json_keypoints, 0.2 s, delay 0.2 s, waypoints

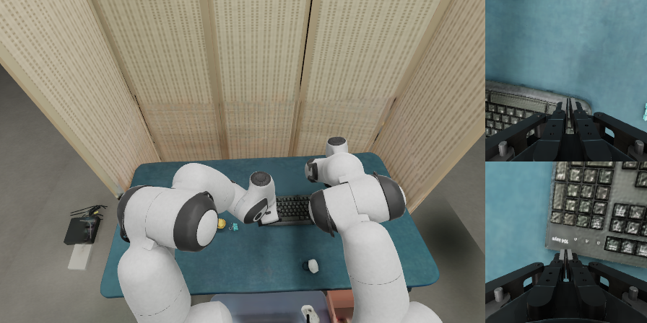R 645 -338 55, -3 -24 -97, -19 95 -23, 1. L 454 12 87, 6 -11 -99, -21 97 -12, 4. Camera -76 73 1077, 66 4 -75, 3 -100 -3
{"right": {"points": [649.1, -308.9, 171.3, 647.1, -347.9, 57.3, 643.0, -327.6, 52.4]}, "left": {"points": [447.5, 25.4, 206.0, 451.8, 23.4, 85.4, 457.0, 0.2, 88.4]}}

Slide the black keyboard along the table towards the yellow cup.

{"right": {"points": [583.3, -396.5, 179.6, 583.7, -414.4, 60.5, 580.0, -394.6, 59.2]}, "left": {"points": [430.8, 103.5, 270.3, 429.9, 133.2, 147.0, 446.4, 53.5, 154.8]}}
